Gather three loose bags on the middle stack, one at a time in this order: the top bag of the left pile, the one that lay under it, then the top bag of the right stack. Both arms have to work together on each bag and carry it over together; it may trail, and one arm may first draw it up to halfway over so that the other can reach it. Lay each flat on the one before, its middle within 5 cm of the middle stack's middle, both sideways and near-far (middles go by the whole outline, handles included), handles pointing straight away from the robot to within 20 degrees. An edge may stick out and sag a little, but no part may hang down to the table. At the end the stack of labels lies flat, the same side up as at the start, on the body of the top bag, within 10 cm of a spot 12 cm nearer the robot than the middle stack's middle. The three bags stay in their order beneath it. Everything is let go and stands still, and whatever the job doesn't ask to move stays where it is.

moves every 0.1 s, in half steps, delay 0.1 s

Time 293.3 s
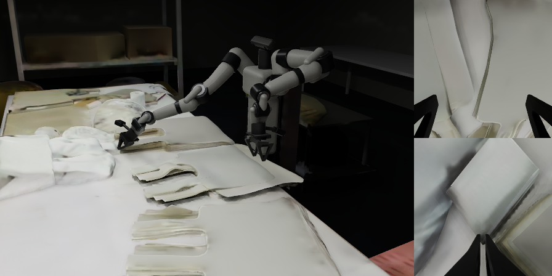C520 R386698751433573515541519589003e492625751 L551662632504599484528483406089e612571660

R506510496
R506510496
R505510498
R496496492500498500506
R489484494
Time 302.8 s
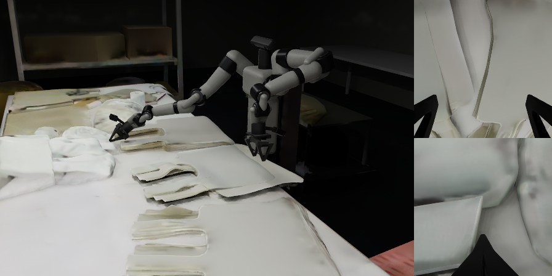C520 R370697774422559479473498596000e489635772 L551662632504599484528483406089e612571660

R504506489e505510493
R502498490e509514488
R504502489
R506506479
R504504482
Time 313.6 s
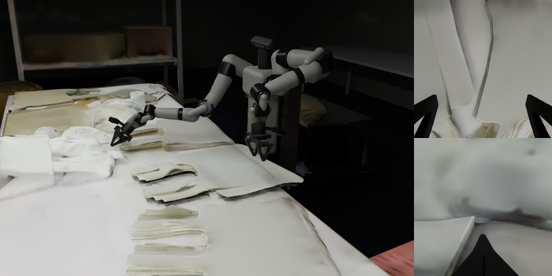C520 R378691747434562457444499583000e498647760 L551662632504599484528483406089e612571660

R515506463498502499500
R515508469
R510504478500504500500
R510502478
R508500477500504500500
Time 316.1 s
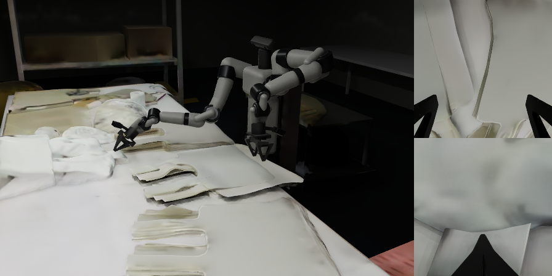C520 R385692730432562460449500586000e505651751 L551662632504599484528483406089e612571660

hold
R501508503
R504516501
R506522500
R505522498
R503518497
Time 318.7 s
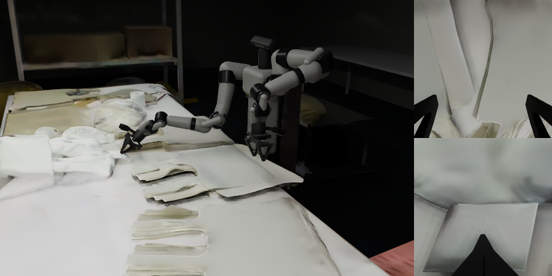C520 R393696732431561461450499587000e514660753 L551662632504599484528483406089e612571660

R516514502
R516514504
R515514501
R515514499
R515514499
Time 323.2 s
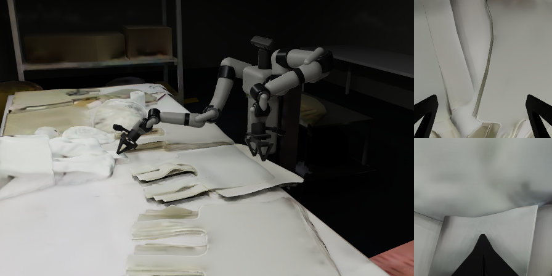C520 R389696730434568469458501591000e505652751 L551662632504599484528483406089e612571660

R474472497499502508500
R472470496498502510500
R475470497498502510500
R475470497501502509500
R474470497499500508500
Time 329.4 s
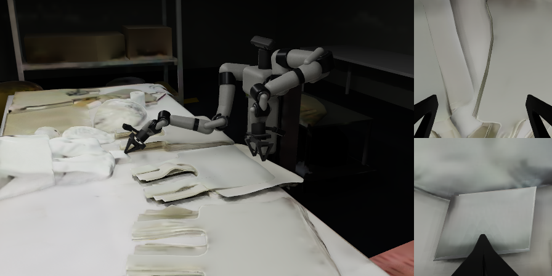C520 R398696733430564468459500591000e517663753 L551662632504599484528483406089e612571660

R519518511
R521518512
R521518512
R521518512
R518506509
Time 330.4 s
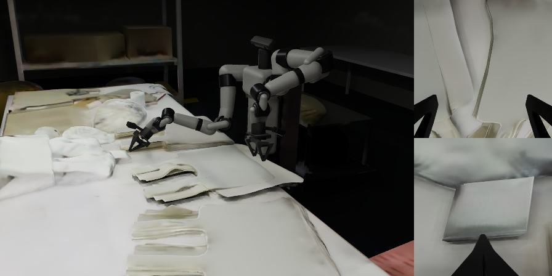C520 R403694734431565469459500591000e521666755 L551662632504599484528483406089e612571660

R505472504
R504482501
R502494505
R502504507
R502504505
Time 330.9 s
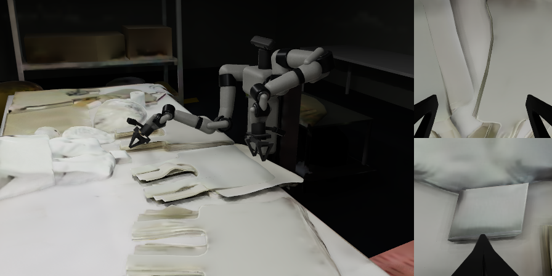C520 R404689734431565469459500591000e520666756 L551662632504599484528483406089e612571660

R502504505
R502504505
R501502503
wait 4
R490500498
R479498494
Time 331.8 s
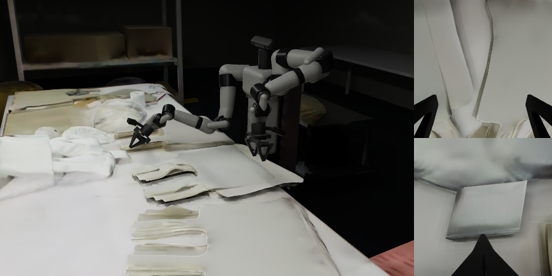C520 R404690735431566470459500591000e519666756 L551662632504599484528483406089e612571660

R470496494501500498500
R469494493
R465488490
R468490488
R471490487500500500500
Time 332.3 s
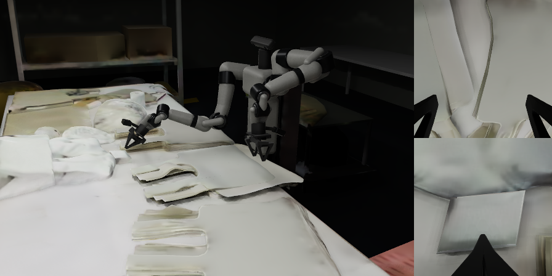C520 R398690734433568471459499591000e514661755 L551662632504599484528483406089e612571660

R469492487
R472490488
R471490487
R471494487
R471496487
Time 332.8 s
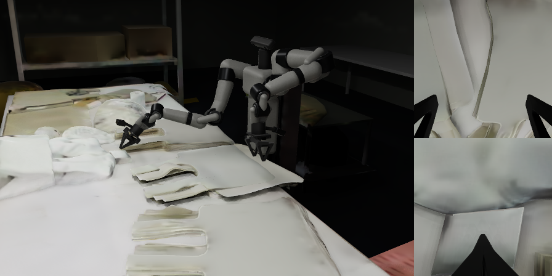C520 R392690733434569471459498591000e508655754 L551662632504599484528483406089e612571660

R471494485
R473496486
R474496489
R476498489
R479502488
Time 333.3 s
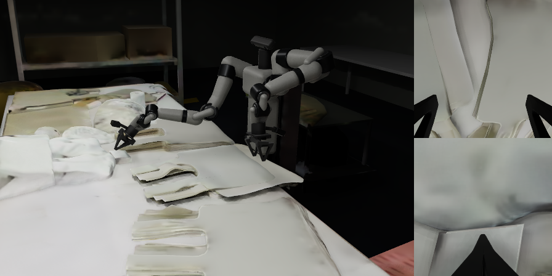C520 R386691731434569471459499591000e502649753 L551662632504599484528483406089e612571660

R482506491
R483506494
R489500496
R491500497
R489506500
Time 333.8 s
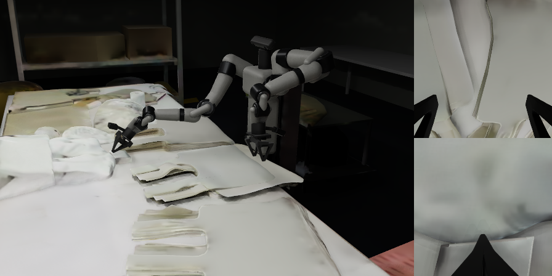C520 R383693729434569470458500591000e499644753 L551662632504599484528483406089e612571660

R491506501
R493506502
R494504500
R494506500
R495508502
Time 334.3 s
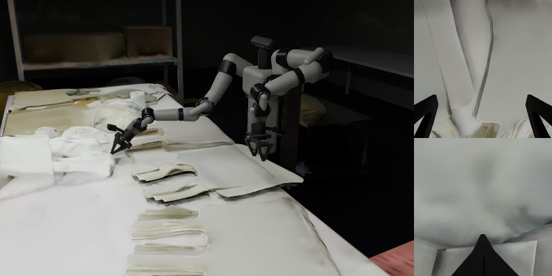C520 R382695728434569470458500591000e497642754 L551662632504599484528483406089e612571660

R495506502
R495506502
R496506501
R497508503
R499510504
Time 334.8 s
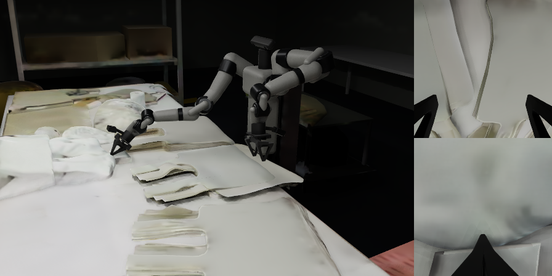C520 R382697728434569470458499591000e496640754 L551662632504599484528483406089e612571660

R499512504
R497512503
R499516504
R501514504
R502514505
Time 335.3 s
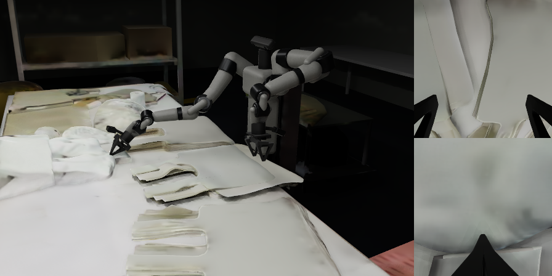C520 R381697728433568470458499591000e495639755 L551662632504599484528483406089e612571660

R504514506
R504514506
R504514506
R504514506
R504512506
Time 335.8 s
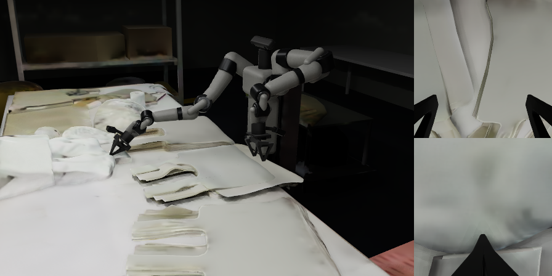C520 R381697728433568470458499591000e495639755 L551662632504599484528483406089e612571660

R504514506
R504516506e497500508
R504512506
R504514508
R504514508e499498504
R504512506
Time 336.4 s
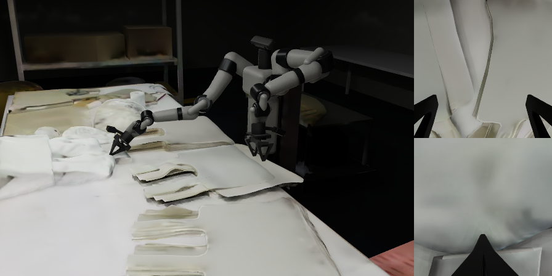C520 R380697728433567469458499591000e495639755 L551662632504599484528483406089e612571660

R504514506
R503512503
R509512505
R514514507
R518514509
R519516505
R518518502
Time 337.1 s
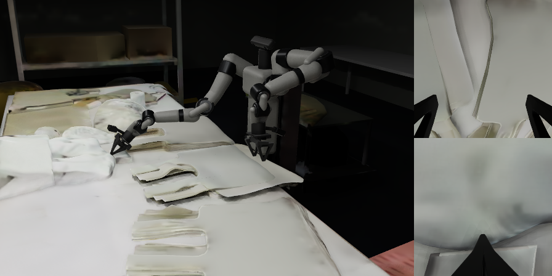C520 R381697730431567471459498591000e497643755 L551662632504599484528483406089e612571660

R517518500
R520518499498500493500
R518518498498500493500
R518518498
R520518499
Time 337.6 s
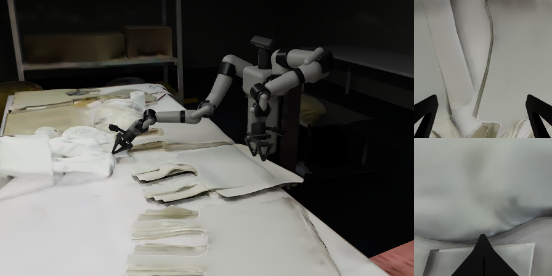C520 R383696731432567471459498591000e500646754 L551662632504599484528483406089e612571660

R520520499
R520520499
R520520499
R520520499
R522522499
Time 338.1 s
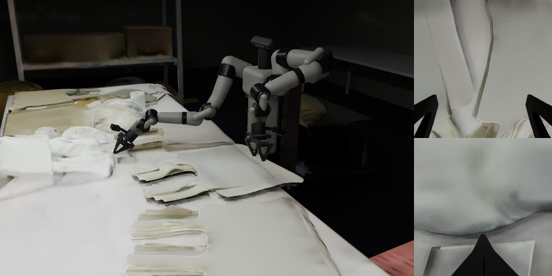C520 R385696732432567471459498591000e502649754 L551662632504599484528483406089e612571660

R522522499
R522522499
R517522500
R513522498
R511522498
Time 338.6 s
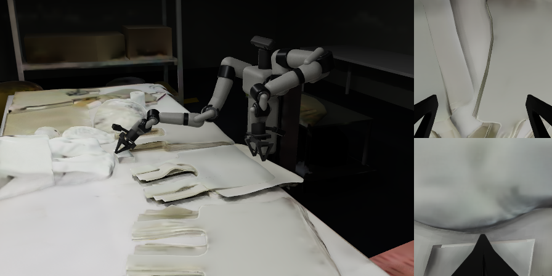C520 R386696732432567471459498591000e504652754 L551662632504599484528483406089e612571660

R512522496
R512520496
R512520496
R512520496
R512518496
R512518496
R511518498
R511520498
R511520498
R510518497
R510518497
R510518497
R512506496
R514494497
R515486501
R507476505
R504468506
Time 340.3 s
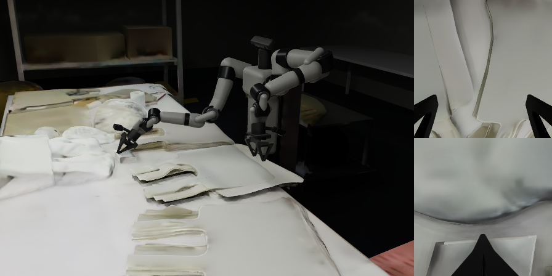C520 R389696732434569471459500591000e506653754 L551662632504599484528483406089e612571660

R502458505
R501452504500500506500
R502452507500500506500
R500462506500502506500
R501466509
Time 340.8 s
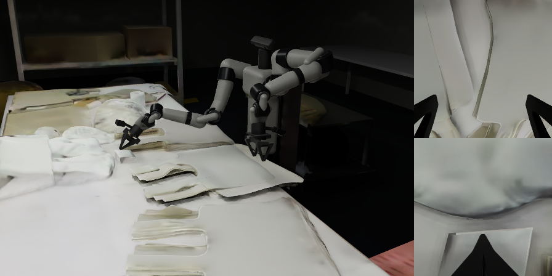C520 R392690732435569470459501591000e508655754 L551662632504599484528483406089e612571660

R505464510
R506456506
R505454510
R506458513
R500470511
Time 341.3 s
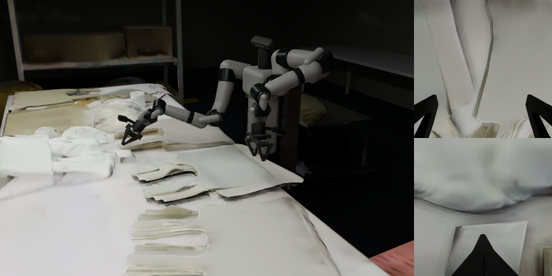C520 R396684732435569470460502591000e510657754 L551662632504599484528483406089e612571660

R495480507
R492484505
R492482505
R492480505
R492480505
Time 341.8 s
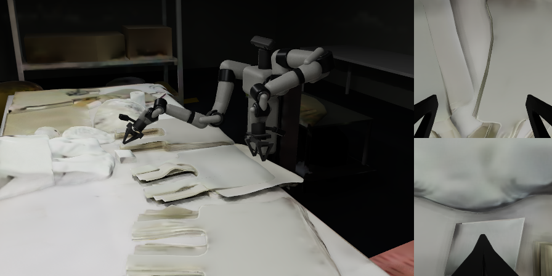C520 R397684733434569470460502591000e510658755 L551662632504599484528483406089e612571660

R493484502
R496490501
R496492501
R496494501
R498496499
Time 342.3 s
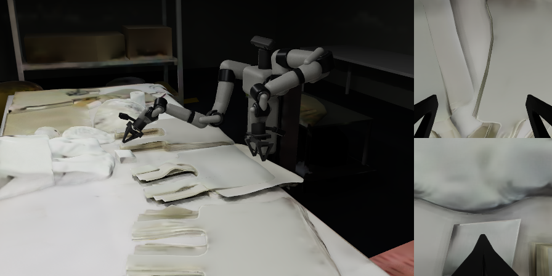C520 R396682734434569470460501592000e510658755 L551662632504599484528483406089e612571660

hold
hold
R504500501509486499514
R508500503518472496512
R509502512523466496524
R508502518525468496514
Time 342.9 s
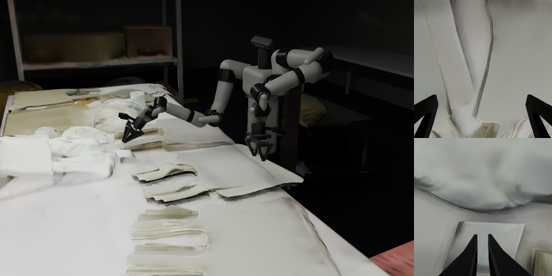C520 R397681732438571466448495585013e508659762 L551662632504599484528483406089e612571660

R512506515523468496521
R510506514523468496514
R509504516523468496521
R508502513525466496515
R506500513524466498521
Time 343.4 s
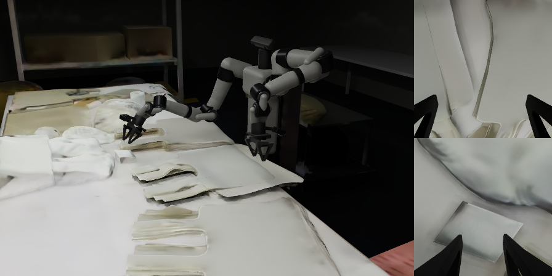C520 R400682734451580464425483564045e502656778 L551662632504599484528483406089e612571660

R506500513522466497514
R508504513523466496521
R509502512523466496515
R507500509523466496521
R505500508520466497514
